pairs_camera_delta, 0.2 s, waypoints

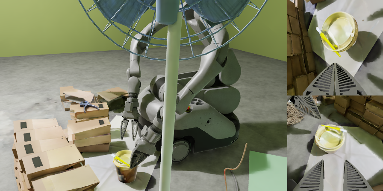R -92 251 1528, -11 98 -19, -98 -7 19, 61. L -60 354 1303, -50 80 33, 85 38 35, 0. Camera 936, 0 -94 -34

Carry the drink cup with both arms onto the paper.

done
